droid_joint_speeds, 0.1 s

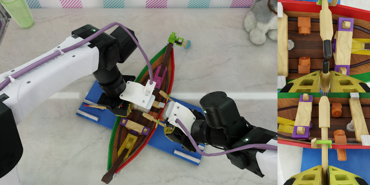R joints 37 75 28 3 -22 -23, 228 -62 86, 32 69 -65, 92 -38 4, 6. L joints -35 112 92 -70 20 76, 273 52 112, -21 -27 -94, -93 36 10, 11. Camera 12 2 714, 46 3 -89, 1 -100 -2

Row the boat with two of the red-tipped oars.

[0.27, -0.06, -0.06, 0.07, 0.57, 0.51, 1.00, 0.00, -0.03, -0.05, 0.20, -0.06, -0.52, 1.00]
